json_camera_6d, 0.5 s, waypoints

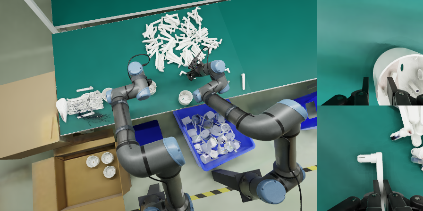R 208 -223 1308, -43 -2 90, 51 -83 23, 7. L -101 -116 1244, 6 24 97, 93 -36 3, 25. Camera 1231, 0 -27 -96
{"right": {"position": [0.208, -0.223, 1.308], "rotation": [-0.746, -0.559, -0.362, 0.511, -0.829, 0.225], "gripper": 0.007}, "left": {"position": [-0.101, -0.116, 1.244], "rotation": [-0.355, -0.901, 0.248, 0.933, -0.359, 0.030], "gripper": 0.025}}

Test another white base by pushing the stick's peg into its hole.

{"right": {"position": [0.208, -0.223, 1.308], "rotation": [-0.746, -0.559, -0.362, 0.512, -0.829, 0.225], "gripper": 0.000}, "left": {"position": [-0.101, -0.112, 1.253], "rotation": [-0.356, -0.901, 0.248, 0.933, -0.360, 0.030], "gripper": 0.000}}
